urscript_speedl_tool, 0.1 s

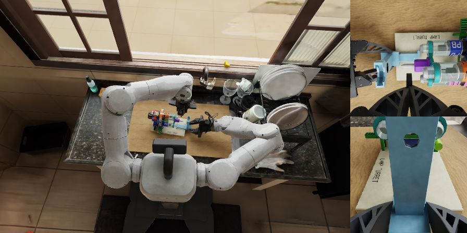R 102 1170 543, -89 43 15, 17 1 98, 36. L 50 996 553, 0 100 0, -98 0 18, 6. Camera 1209, 1 88 47, 100 -1 0

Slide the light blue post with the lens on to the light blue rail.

speedl(in_tool([0.007, -0.001, 0.014, 0.00, 0.00, 0.00]), a=5) # right
rq_move(255) # right
speedl(in_tool([0.000, 0.000, 0.000, 0.00, 0.00, 0.00]), a=5) # left
rq_move(255) # left
